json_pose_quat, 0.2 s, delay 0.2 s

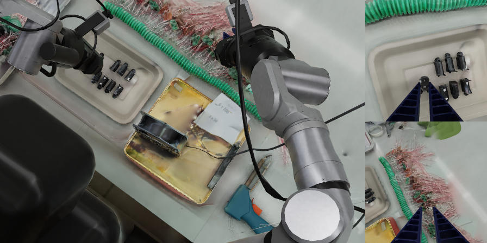R 518 -67 219, 35 61 -71, 87 -50 -1, 20. L 327 188 48, 33 -13 -93, -17 -98 7, 15. Camera 156 -201 1197, 14 10 -98, 58 -81 0
{"right": {"position": [0.518, -0.067, 0.219], "rotation": [0.193, -0.801, -0.463, -0.328], "gripper": 0.020}, "left": {"position": [0.327, 0.188, 0.048], "rotation": [0.051, 0.980, -0.078, 0.174], "gripper": 0.015}}

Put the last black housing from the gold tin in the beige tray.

{"right": {"rotation": [0.192, -0.801, -0.462, -0.328], "gripper": 0.019}, "left": {"position": [0.344, 0.183, 0.038], "rotation": [0.029, 0.998, -0.043, 0.038], "gripper": 0.009}}
